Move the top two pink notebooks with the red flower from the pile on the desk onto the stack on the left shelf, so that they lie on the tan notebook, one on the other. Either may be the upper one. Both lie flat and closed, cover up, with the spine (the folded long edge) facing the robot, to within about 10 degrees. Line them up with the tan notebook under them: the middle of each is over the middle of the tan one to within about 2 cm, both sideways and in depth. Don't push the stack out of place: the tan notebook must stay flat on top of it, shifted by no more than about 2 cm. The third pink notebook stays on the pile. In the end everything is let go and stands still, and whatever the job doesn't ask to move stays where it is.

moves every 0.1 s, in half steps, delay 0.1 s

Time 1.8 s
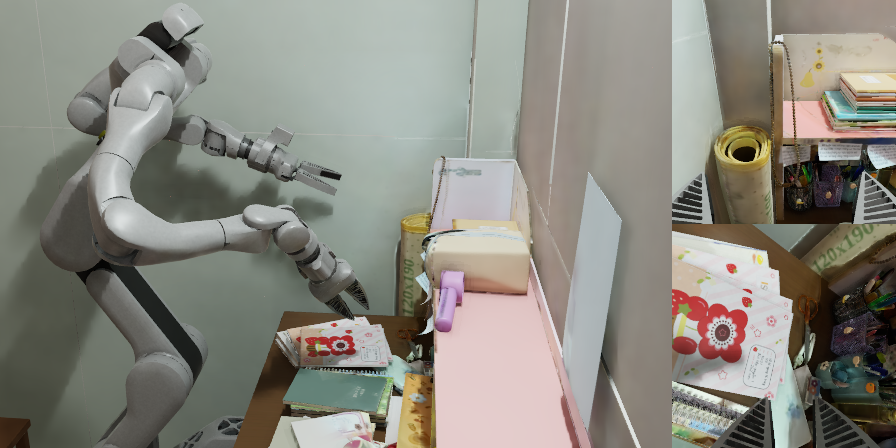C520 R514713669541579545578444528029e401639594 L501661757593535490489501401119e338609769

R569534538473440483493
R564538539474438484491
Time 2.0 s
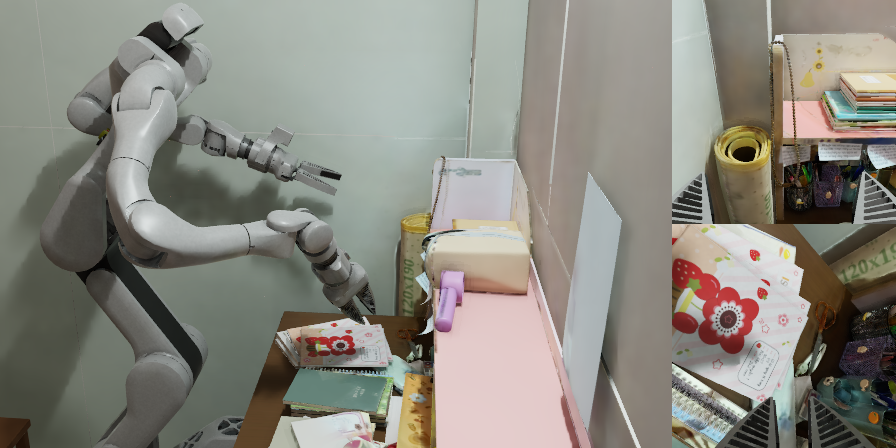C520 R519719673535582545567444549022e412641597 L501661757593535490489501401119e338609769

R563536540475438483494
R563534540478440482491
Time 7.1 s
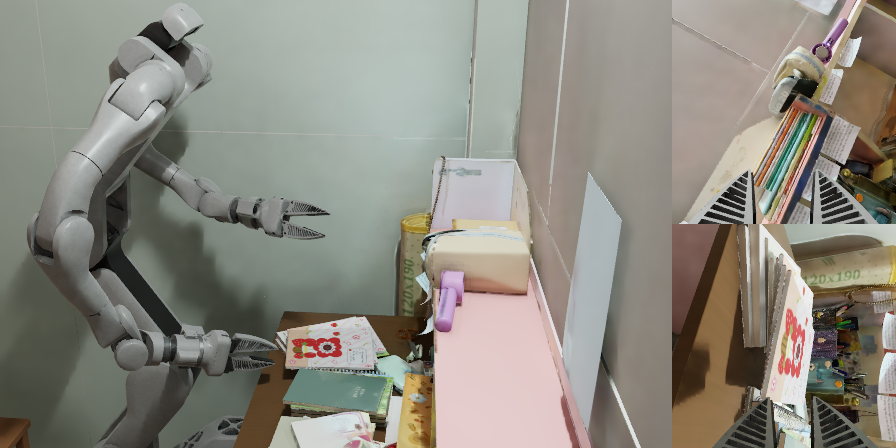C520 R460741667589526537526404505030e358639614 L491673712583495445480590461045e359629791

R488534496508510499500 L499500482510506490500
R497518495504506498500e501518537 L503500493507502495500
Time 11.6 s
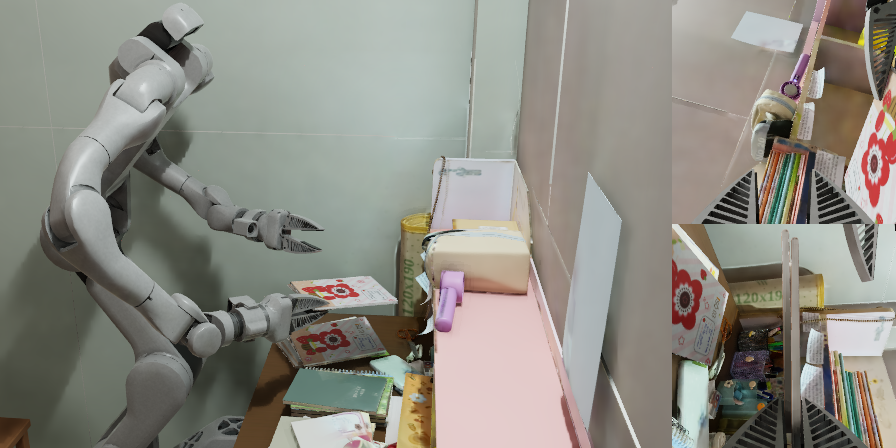C520 R494699659569516571513401509012e378625587 L489677696574493433489597478042e367635792

R559386450494460498490 L498512477507506495500
R558392454495466496490e584500486 L498512480505504497500
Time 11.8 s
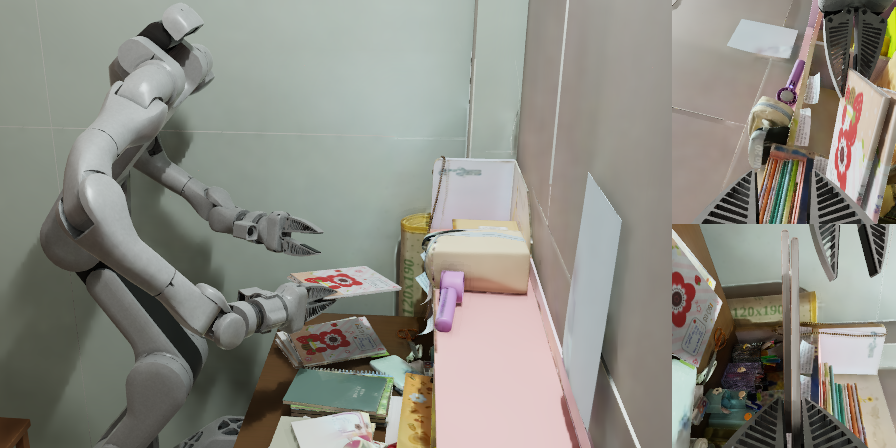C520 R498690654558518579513402513012e387621582 L488678693572493431490598480042e368636792

R556400460497470495490e581522501 L497510485505504497500
R533432478501480498490 L498508490
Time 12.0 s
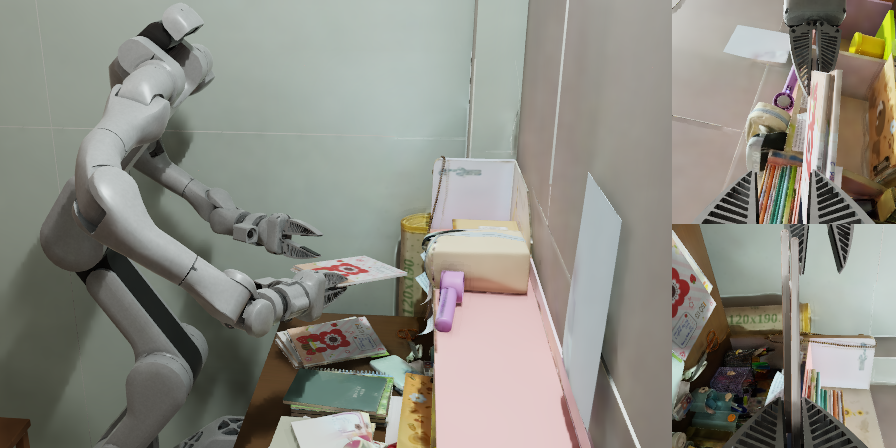C520 R503682649549521585511402518012e395621581 L488679691571493430491598482042e369637792

R533440485503486497490 L499508492
R518462497503492497490 L500506497
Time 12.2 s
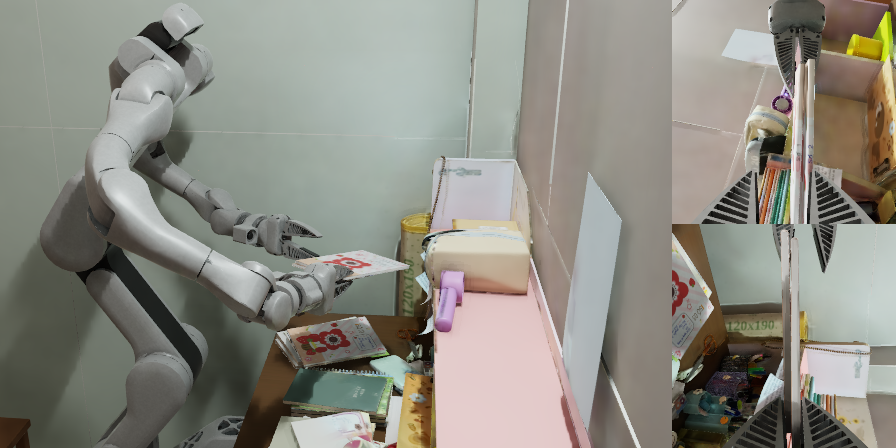C520 R506678647545521587510402519012e400623582 L488679690570493429492598483042e369637792

R512472502504498495490 L502504501
R502484507 L500504503
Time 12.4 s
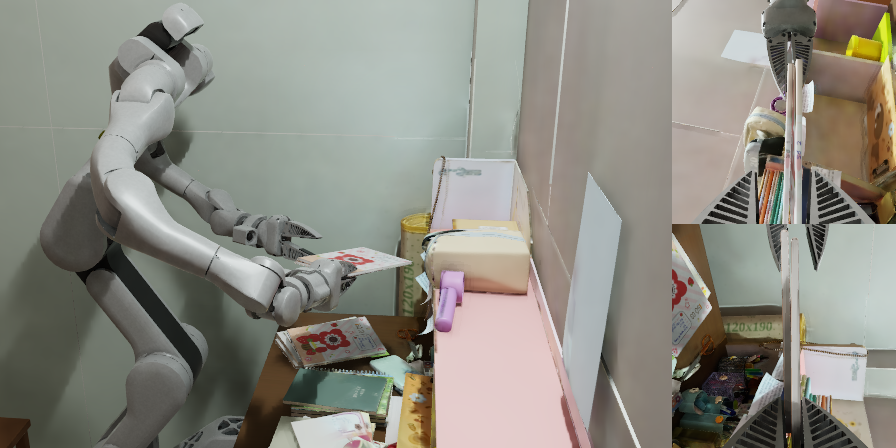C520 R507676647544521587509402519012e402623582 L488679690570493429492598483042e370637792

R501488506 L500504503
R502488504 L500504503
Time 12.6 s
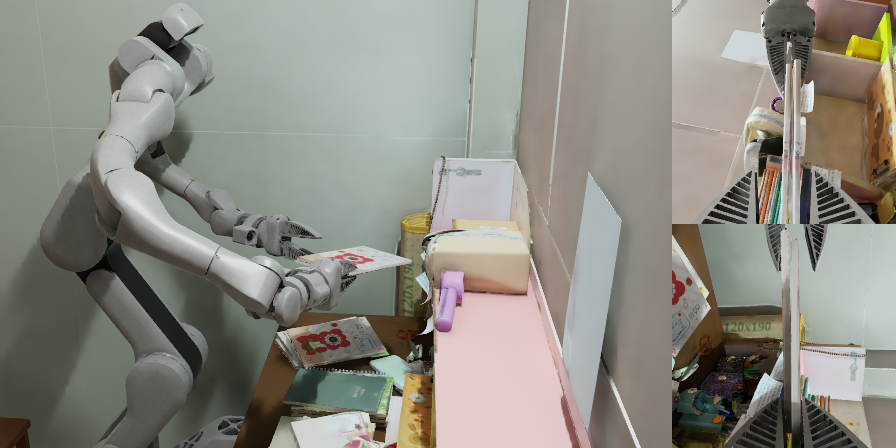C520 R507676647544521587509402519012e402623582 L488679690570493429492598483042e370637792

R502488504
R500492503
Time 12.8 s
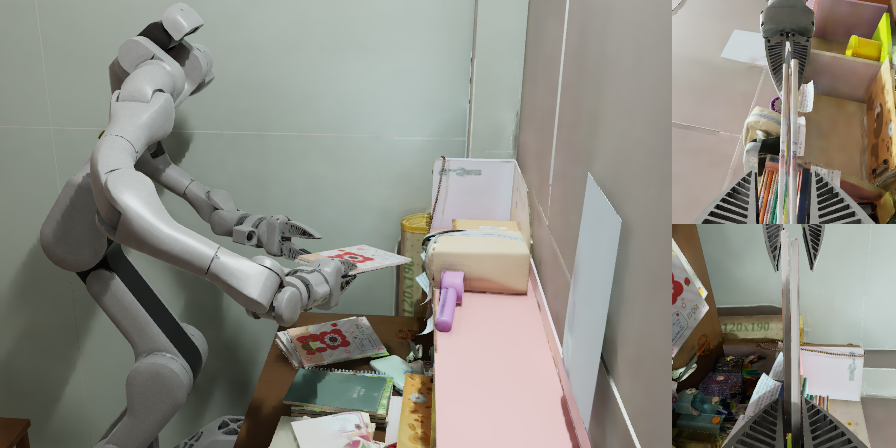C520 R507675647544520587509402518012e402623582 L488679690570494429491598483042e370637792

R500494503
hold
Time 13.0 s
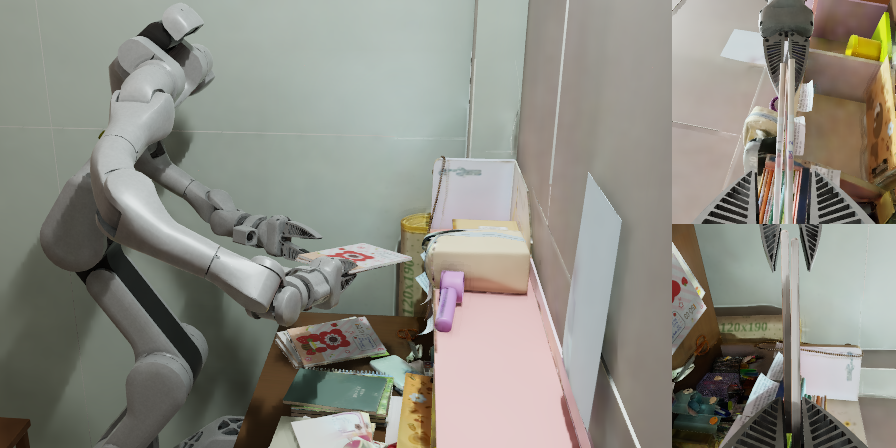C520 R507675647544519588509402517012e402623582 L488679690570494429491598483042e370637792

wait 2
L514500486
L531498471500502500500
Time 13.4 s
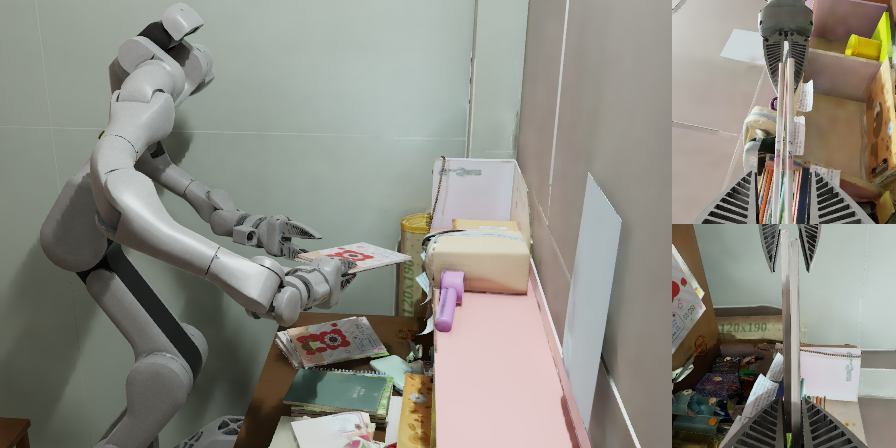C520 R507675648544519588509402517012e402623582 L488680690570494429491598483042e370638791

L545494457500502497493
L552492452500502497493
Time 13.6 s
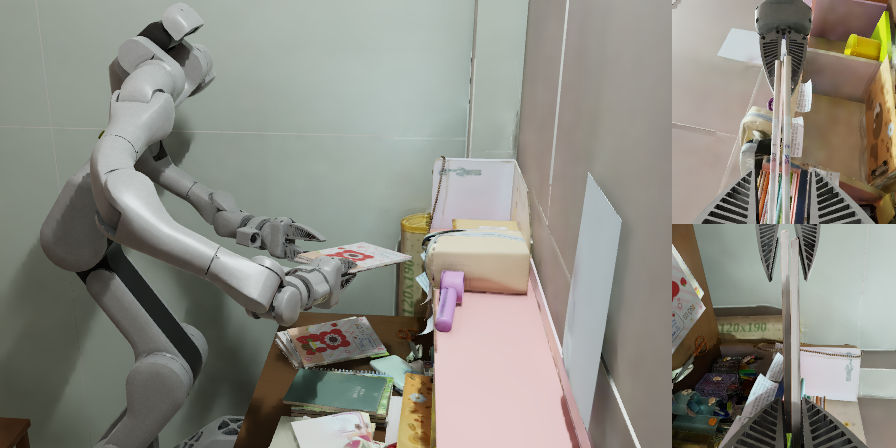C520 R507675648544519588508402517012e402623582 L492680686570494429491598483038e373641789

Re501514508 L544494461501500498495
Re501514508 L534492474
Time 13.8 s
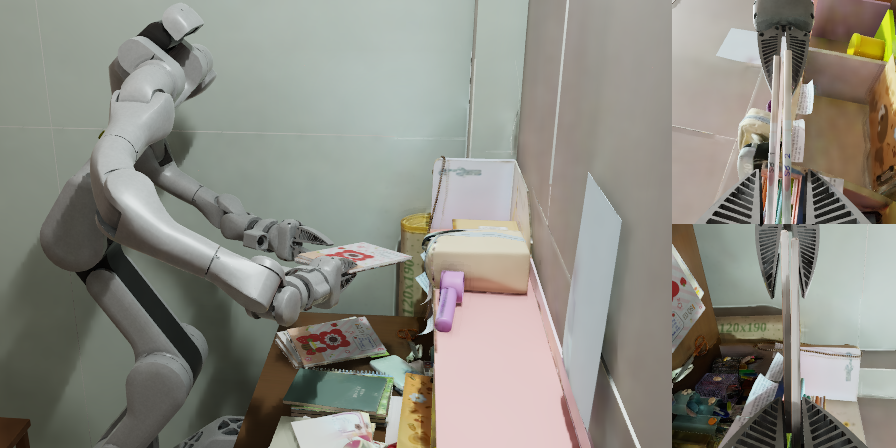C520 R508673647545519587507402517012e402624582 L497679682570494429491598483035e376644787

R492512504 L517496485498500499465
R497506500 L505498494500502500466
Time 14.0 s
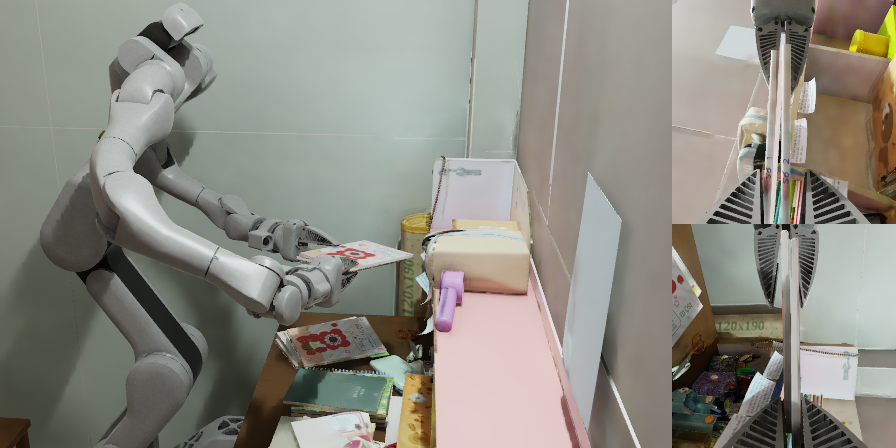C520 R507675648544519588509402517013e402625583 L499679680570493429492598482015e377645786

L500502497500502500485
L498502496500502500487
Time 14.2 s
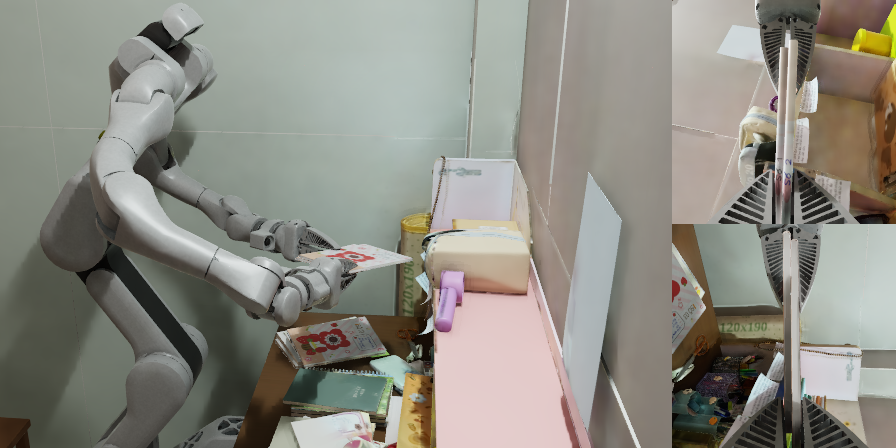C520 R507675648544519588509402517013e402625583 L499679680570493429492598482014e378646786

L498502496500502500487
L498502496502502501487
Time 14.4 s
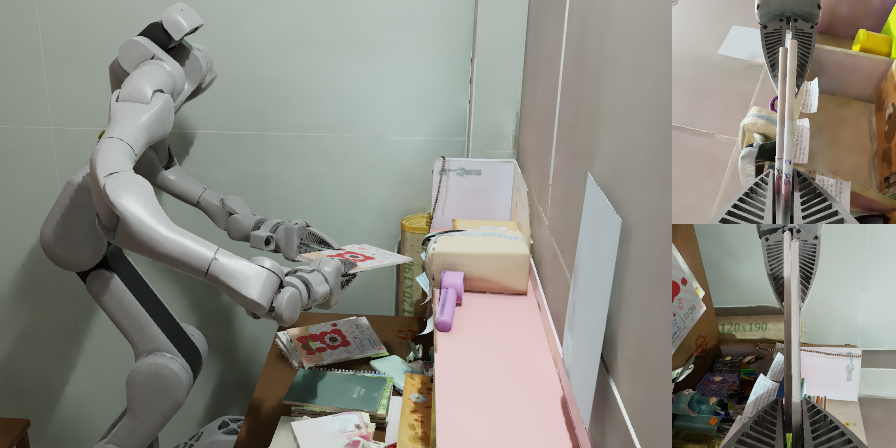C520 R507675648544519588508402517013e402625583 L499678680570493429492598482013e378646786

R500498500500500500517 L495502496
R500498500500500500517 L495502496
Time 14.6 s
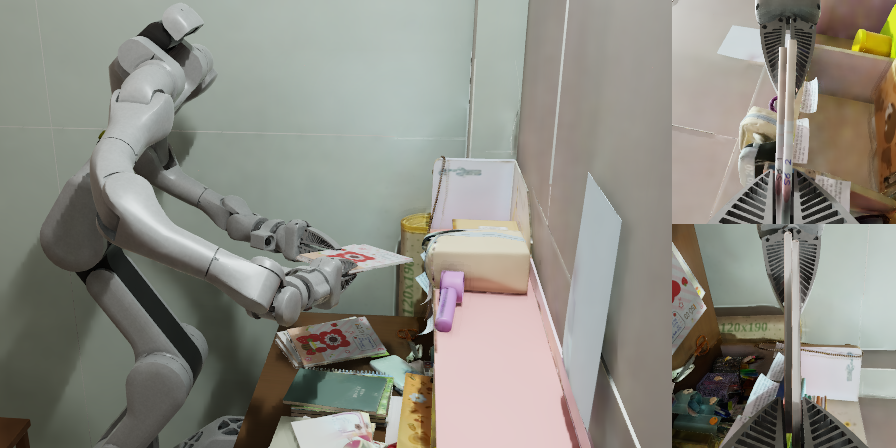C520 R507675647544519588508402518015e402625583 L499679680570493429491598483013e378646786

R500498500500500500514 L497502497
hold
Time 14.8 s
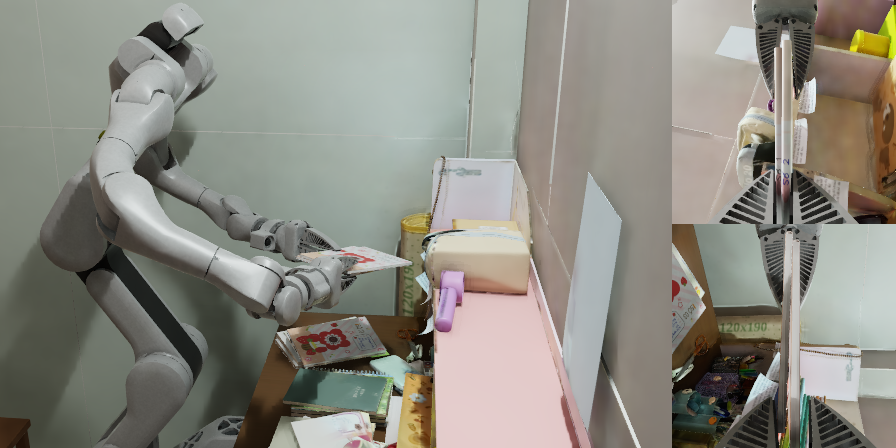C520 R507675648544519588508402517028e402625583 L499679680570494428491598483012e378646786

hold
hold
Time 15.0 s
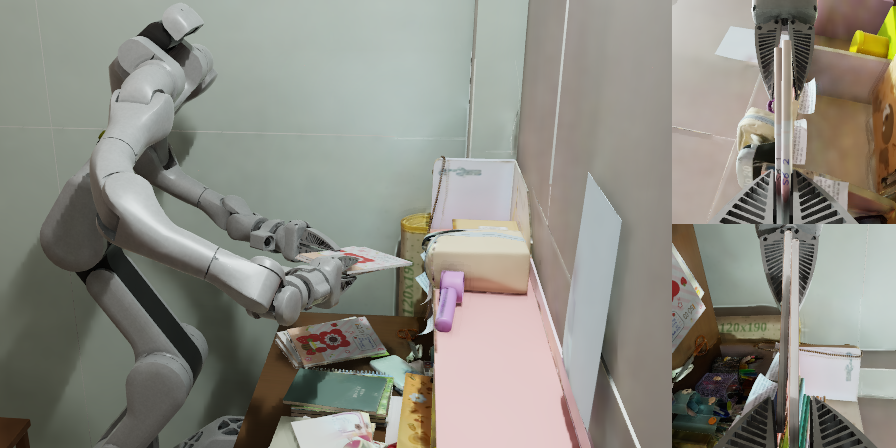C520 R507675648544519588508402517028e401624582 L499679680570494428491598483012e378646786

hold
R493496484499502502500 L506496512
R484494469496504502500 L513494526
R475492449492508504500 L535478549505488497490
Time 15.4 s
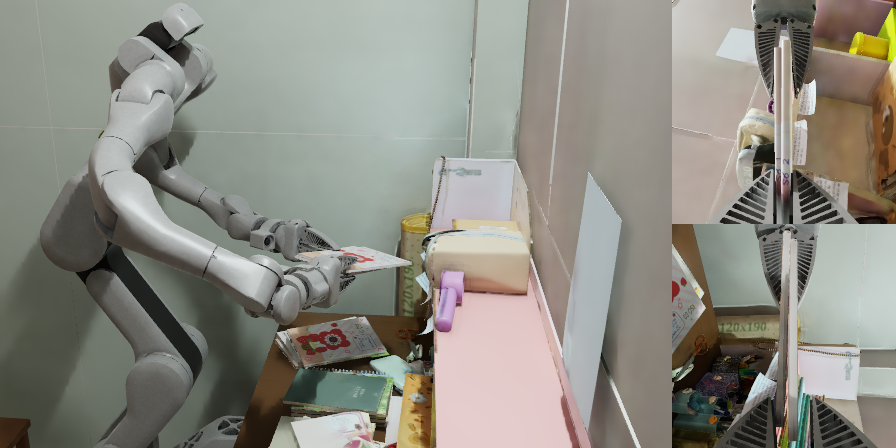C520 R506673645545520587509402518029e399621581 L500679682569494428491598483012e378645787

R466494434489512507500 L553460561512478494490
R458508438488510508500e451448484 L562442566515468494490
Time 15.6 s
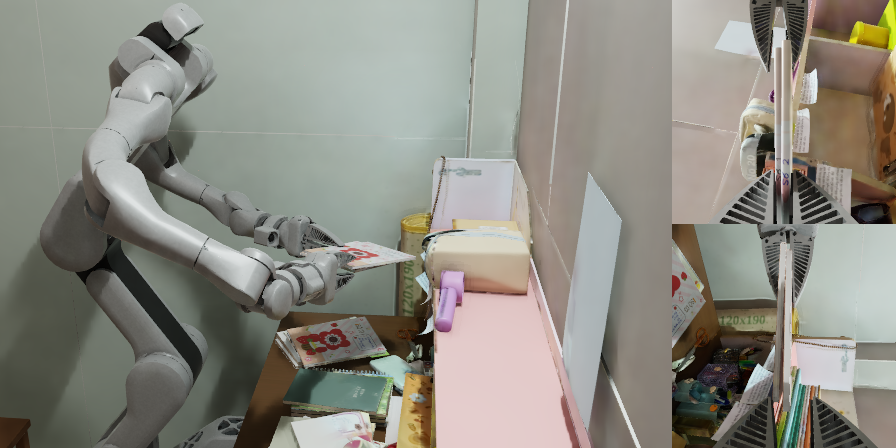C520 R505668638550521584509402519029e396615578 L504676687574496432493599487012e376644787

R452522448488506511500e455482502 L564434564516464493490
R449536464493506515500 L557438559513466493490
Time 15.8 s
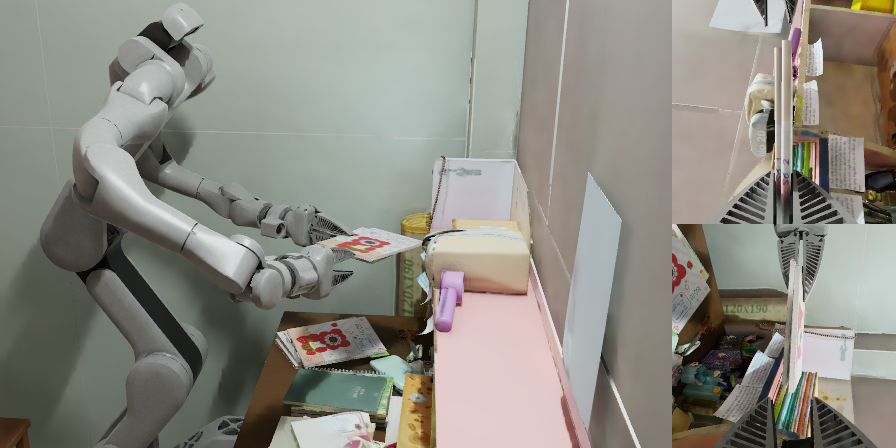C520 R503666633552525582510403523029e392611577 L510670693581499441497600493012e372643784

R460532476496504512500 L552444553511470496490
R476522488499502507500e483528512 L538458541508478496490
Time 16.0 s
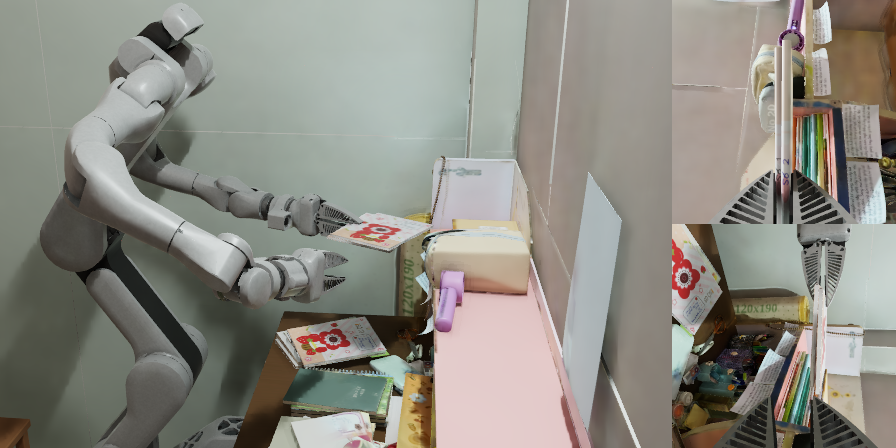C520 R500668630552528581514404524029e389611578 L515666698586500449498600498012e369642781

R488516493e490536515 L528466533505484497490
R501504496 L516482518501490498490
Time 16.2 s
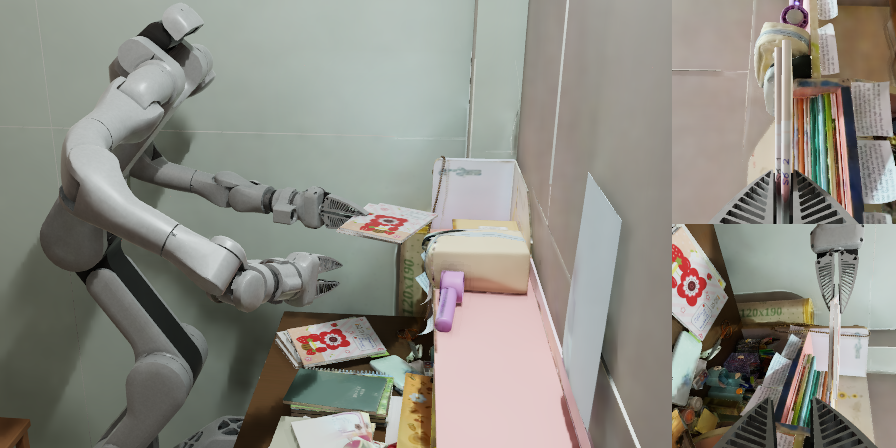C520 R498670630552528581516404523029e388613579 L518663700588501453499600500012e367642779

R501504496 L507488511
R498508496 L504494508
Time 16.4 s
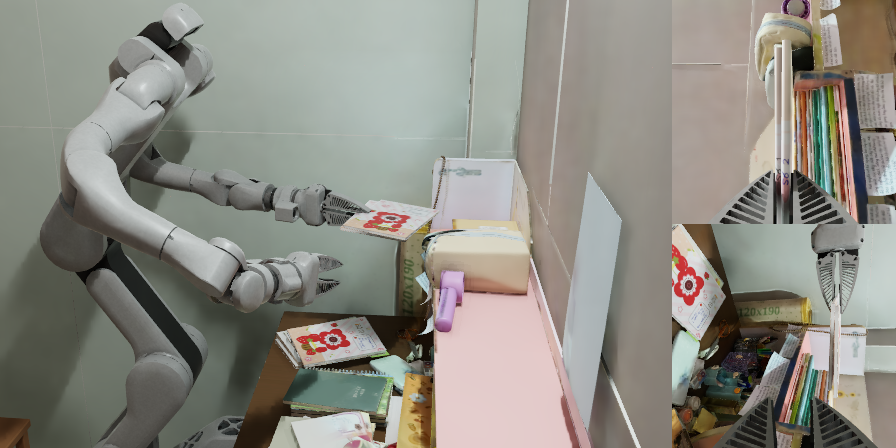C520 R499669630552528581515404523029e388615579 L518662701589501455499600500012e367642778

R497510497 L504494508
R497510497 L505494507
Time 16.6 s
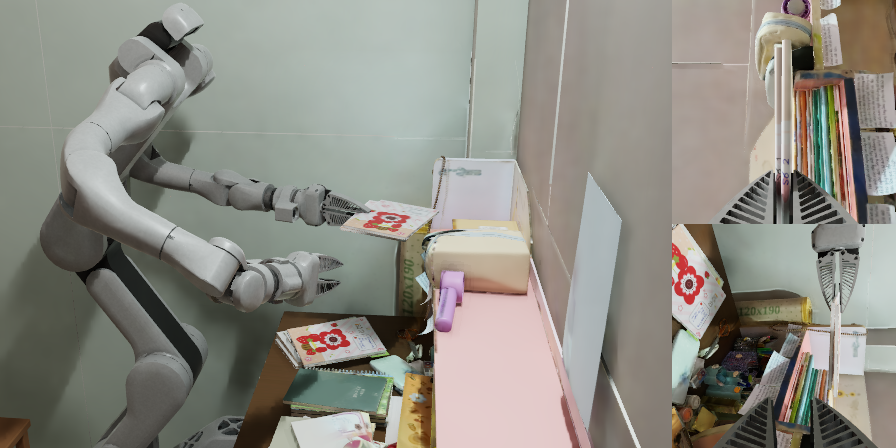C520 R498669630552528581515404524029e388615579 L518662701589501455499600500012e367642778

R498506499 L505494507
L503494505
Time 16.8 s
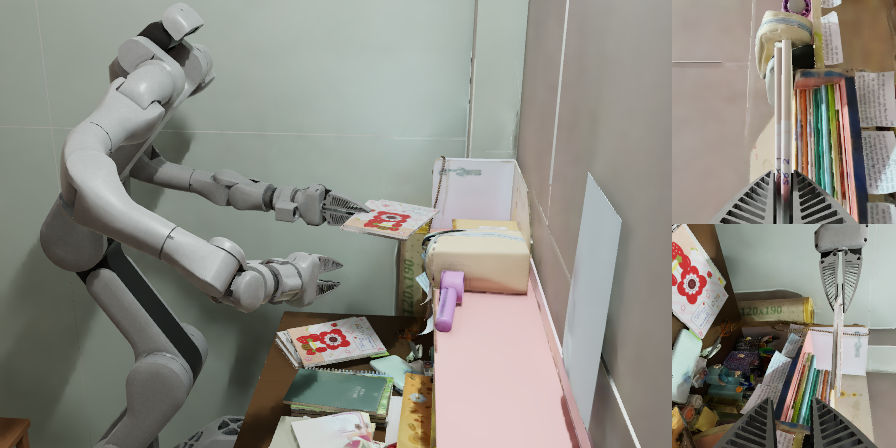C520 R499670629552529581515404524029e388615579 L519662701589500455500600500012e367642778

L503496503
L502496501
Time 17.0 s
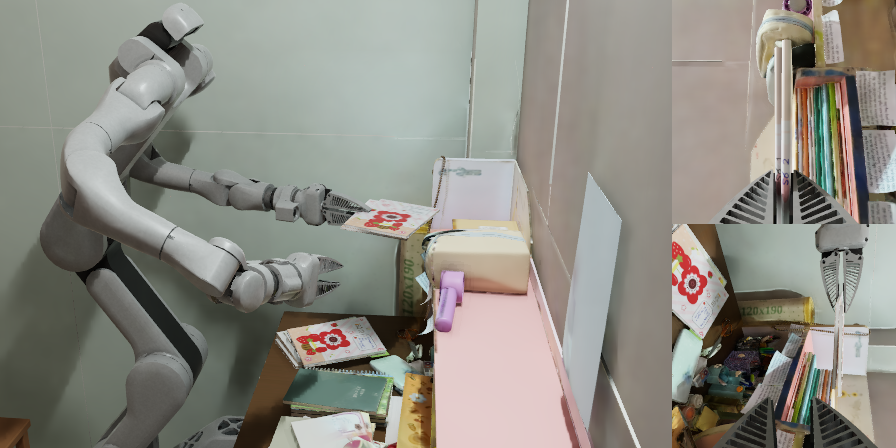C520 R498670629552529581516404524029e388615579 L519662701590500456500600500012e367643777

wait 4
L523500490500494500490
L545502482500486500490
L575506474500476500490
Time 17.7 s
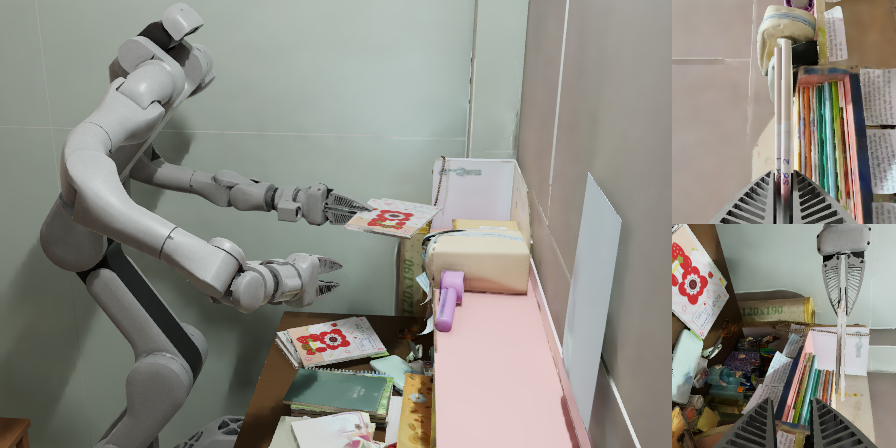C520 R498670629552529581516404524029e388615579 L522661699591500459500600500012e369645772

L595506469500470500490
L600502468497470500490
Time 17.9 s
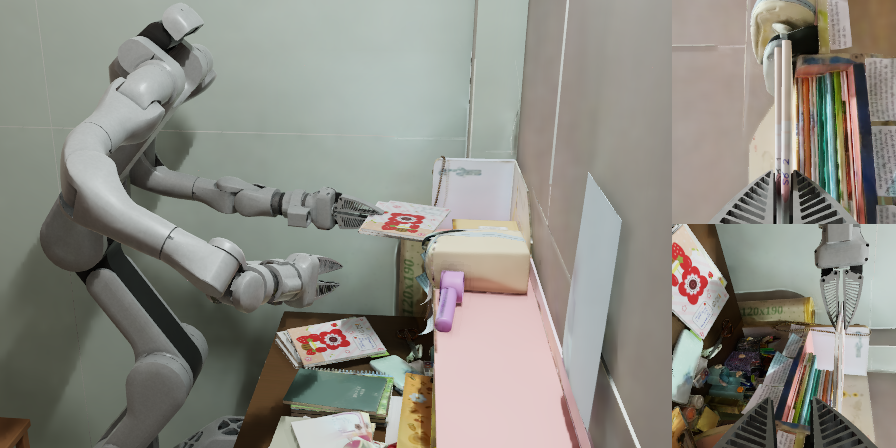C520 R498670629552529581516404524029e388615579 L531662695595500469500600501012e375650762

L599500470497472500490
L596500467498478499490e607534438
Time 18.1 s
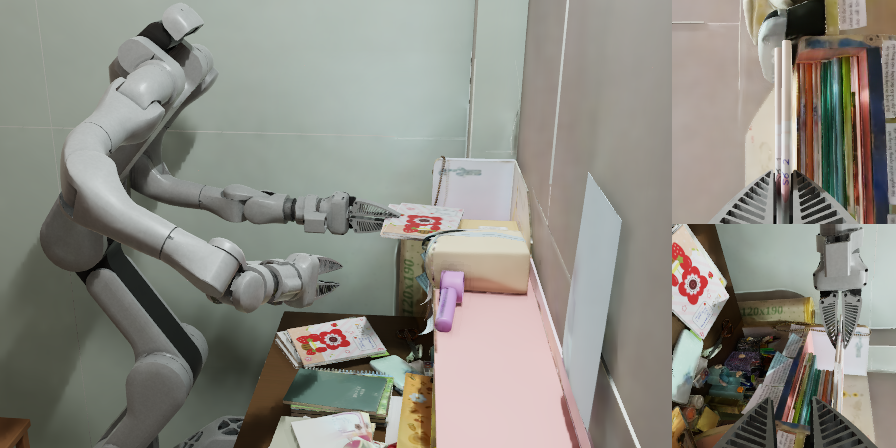C520 R498670629552529581516404524029e388615579 L541663692598500478500600501012e383653752

L593498467498482499490e616530458
L586502477500486500490
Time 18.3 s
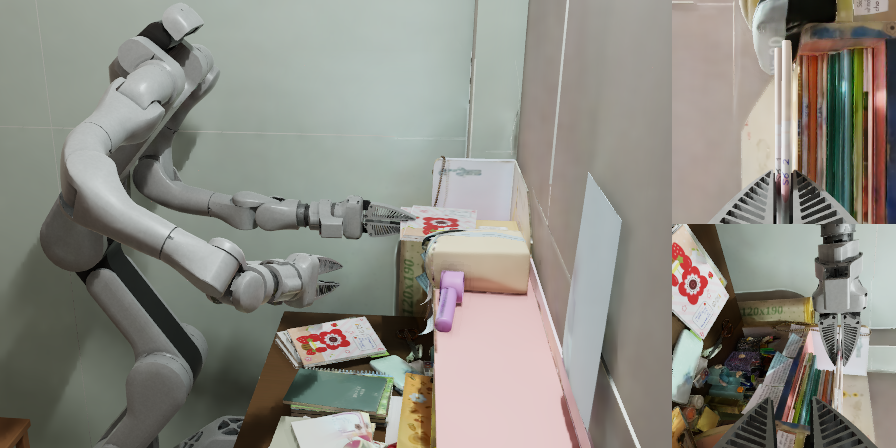C520 R498670629552529581516404524029e388615579 L549663689599500485500600500012e393656746

L577502475500490500490
L557506477e580508490
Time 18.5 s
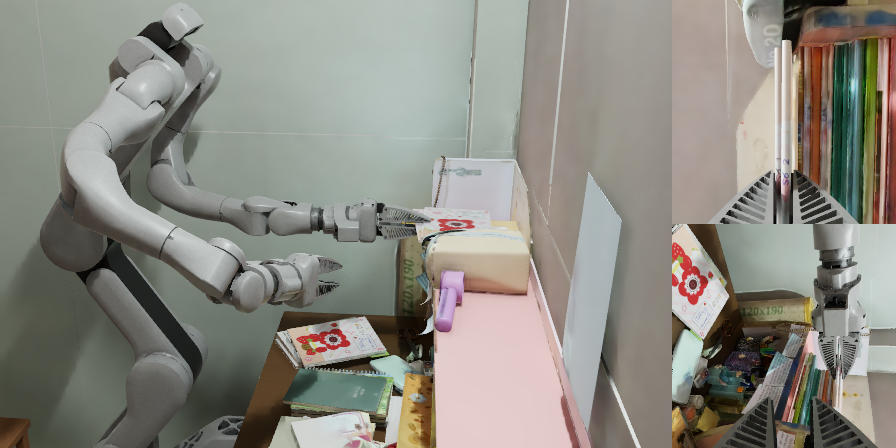C520 R498670629552529581516404524029e388615579 L557664687599500488500600500012e402657743

L541508482e572508512
L529512493
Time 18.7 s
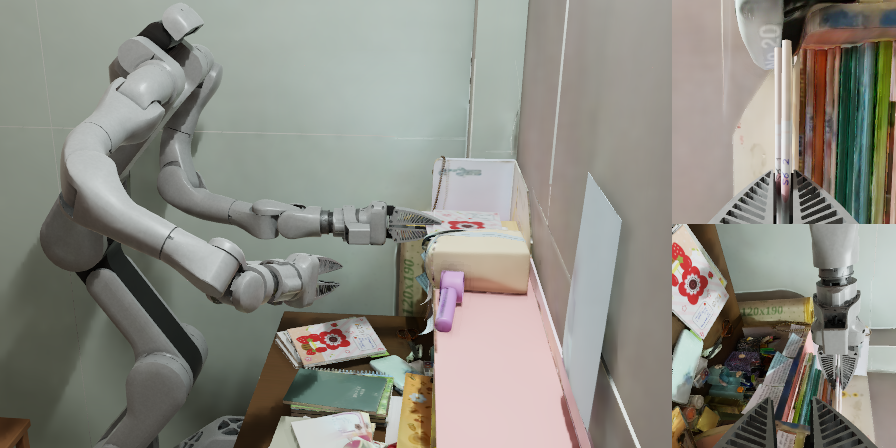C520 R498670629552529581516404524029e388615579 L561664684599500489500600499012e408658743

L521510496
L511508496502500501525e527502511
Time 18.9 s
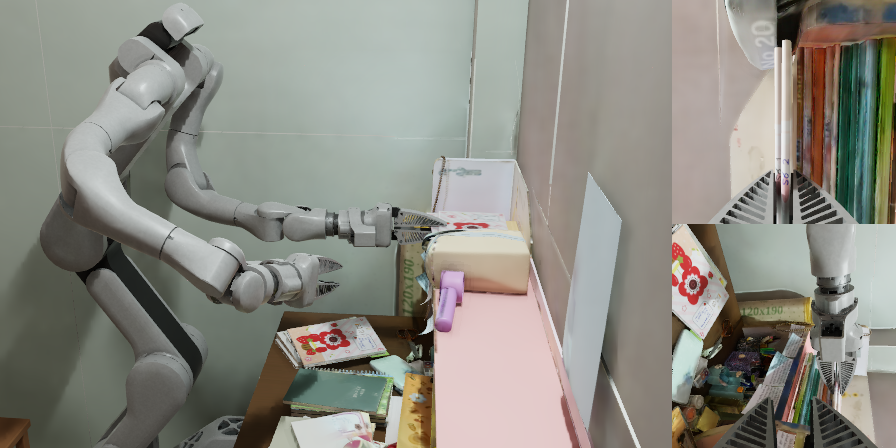C520 R498670629552529581516404524029e388615579 L563665684599499489501600500012e412658743

L504508498500500503525e518502512
L503508503502500501520
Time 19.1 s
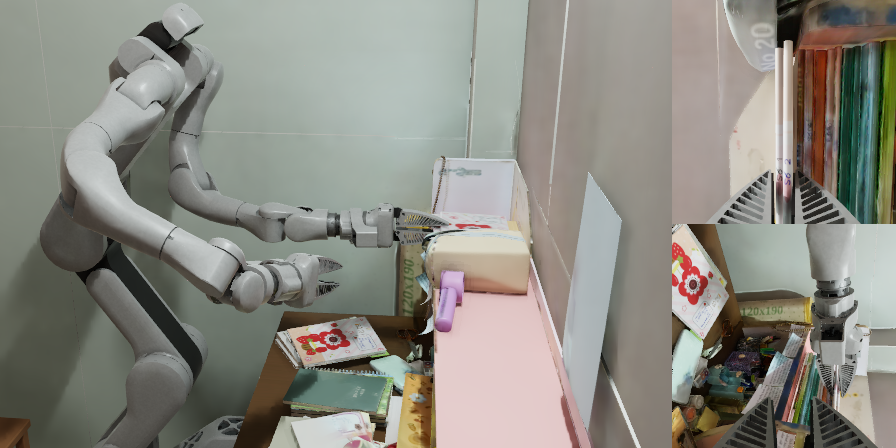C520 R498670629552529581516404524029e388615579 L563664683599499489501600500032e413658744

L500508503
L499510502
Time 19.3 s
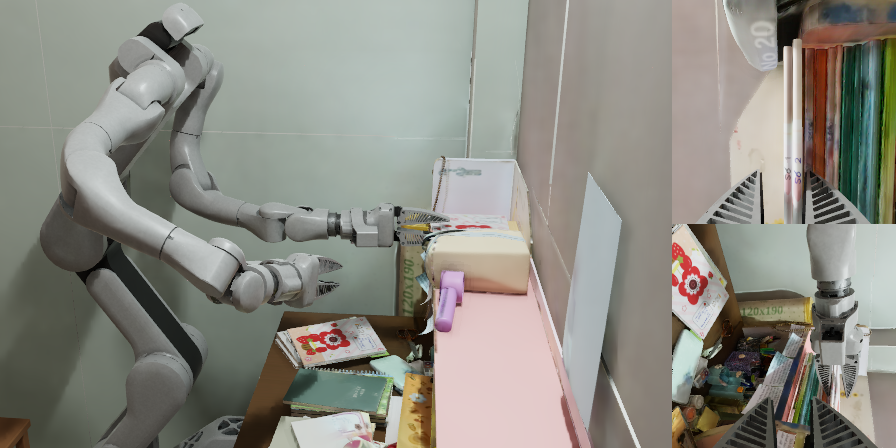C520 R498670629552529581516404524029e388615579 L564664683599499489501600500034e414658744

L499510502
L500508500
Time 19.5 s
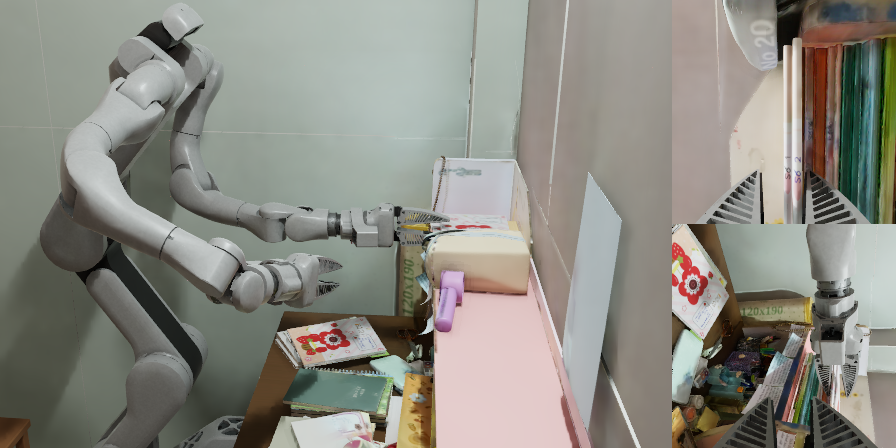C520 R498670629552529581516404524029e388615579 L564664684599499489501600500034e414658745

L483508502
L465506505
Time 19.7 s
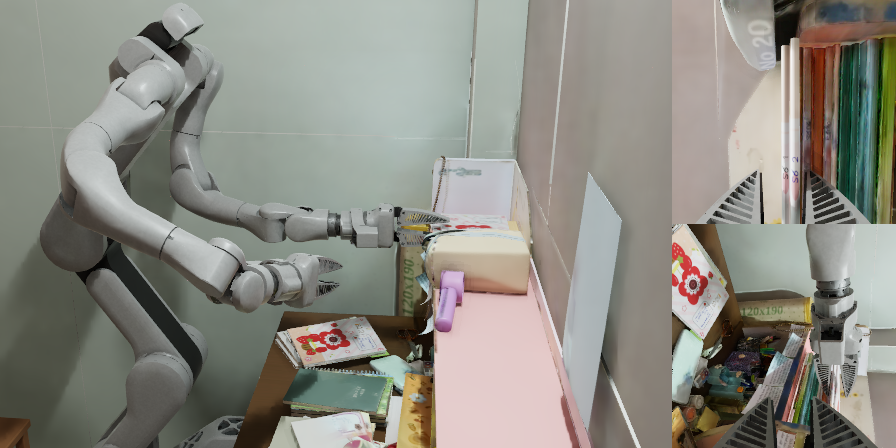C520 R498670629552529581516404524029e388615579 L563665684599500489500600500034e413658745

L445502507486500501511
L437500508472500503511e455502530
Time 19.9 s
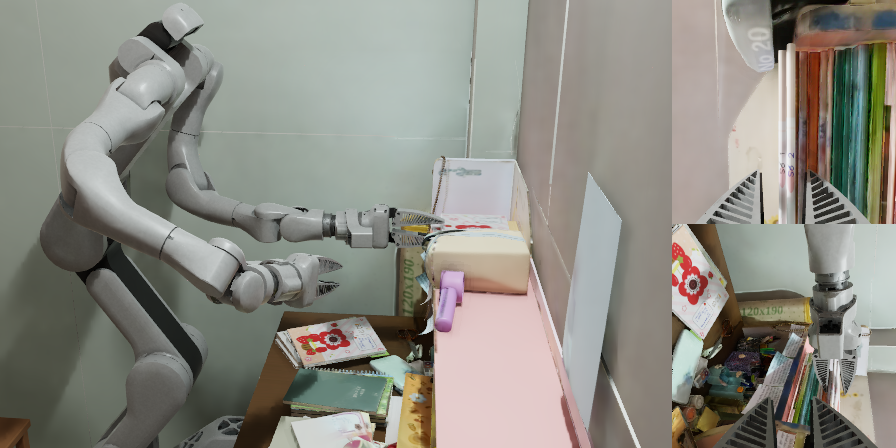C520 R498670629552529581516404524029e388615579 L558665684599499489500600496038e409658746

L444504506435502507521e454500525
L460502514407500510517
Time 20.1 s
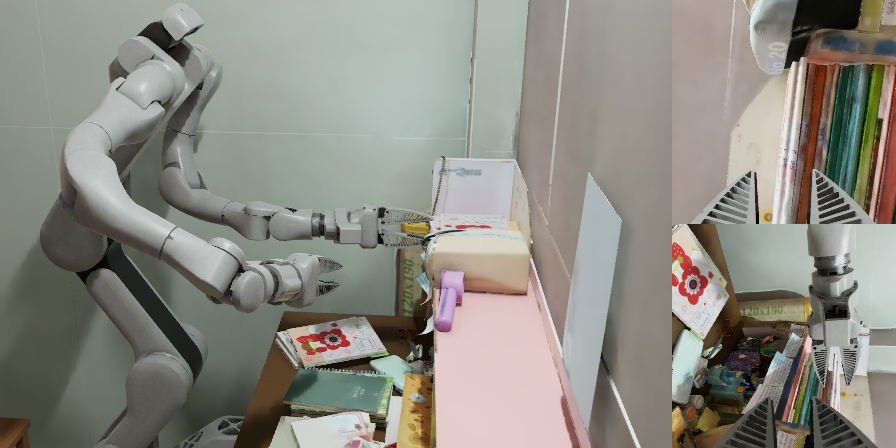C520 R498670629552529581516404524029e388615579 L552666685599500489497597474050e404658748

L473494504393500511522
L484492497387500512515
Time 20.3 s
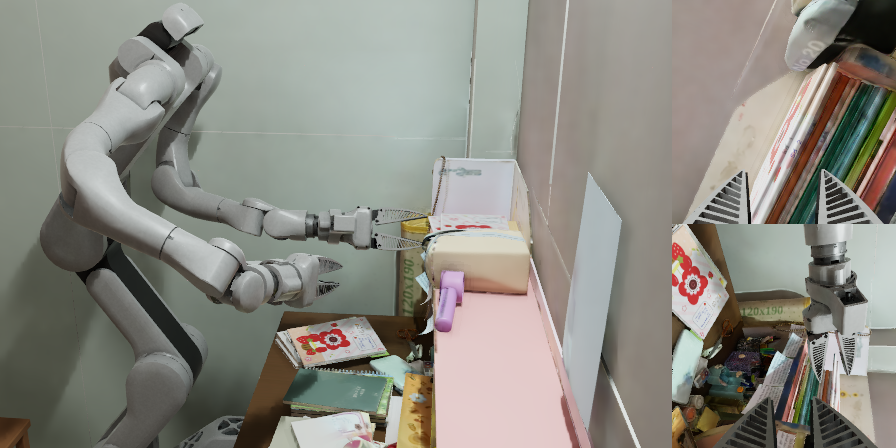C520 R498670629552529581516404524029e388615579 L550667686599501489493579440064e399657748

L493488497389500510508e485498503
L497486497391500507500e500502510
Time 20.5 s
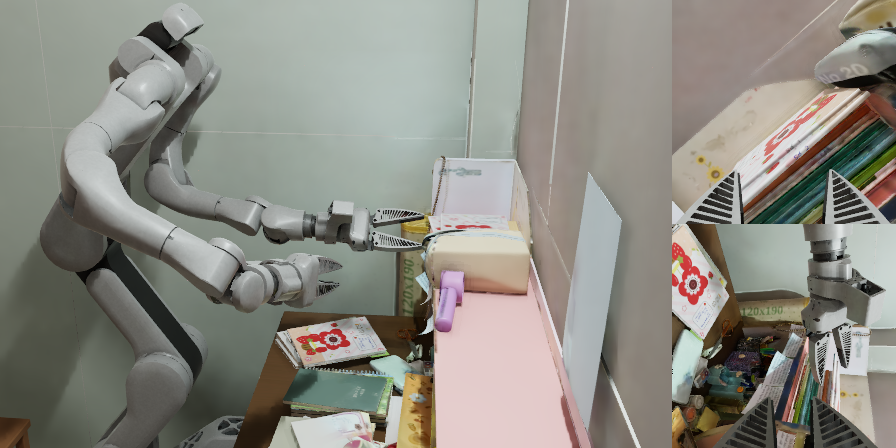C520 R498670629552529581516404524029e388615579 L549667685599501489490548413070e396657747

L502486501411500505500
L503488503432498504500
